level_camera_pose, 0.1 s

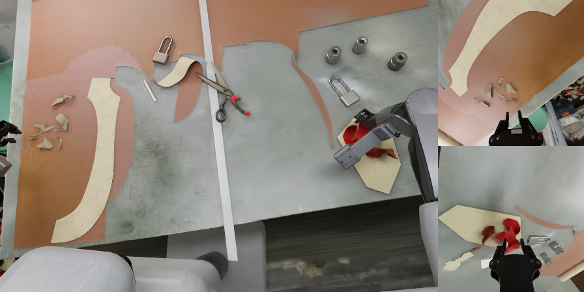R 295 796 278, 1 96 27, -62 -20 76, 38. L -723 757 282, 0 96 27, -67 20 -71, 24. Camera 852, -12 95 29, 99 13 0
R574699320501596527438480576038 L319689321500596527433520429024

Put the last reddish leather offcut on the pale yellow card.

R574700319501596526439480576000
